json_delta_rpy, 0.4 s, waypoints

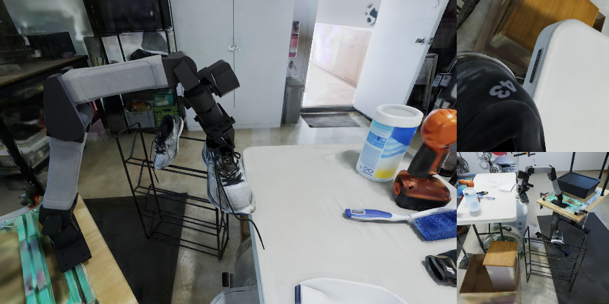R 435 -209 128, 51 11 -85, 82 -36 45, 10. Camera 70 -602 448, 57 63 -53, 73 -68 -2

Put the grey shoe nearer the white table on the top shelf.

{"arm": {"position": {"x": -19.4, "y": 78.1, "z": 52.4}, "rotation": {"roll": 3.9, "pitch": -11.4, "yaw": -6.0}, "grip": 0.00}}
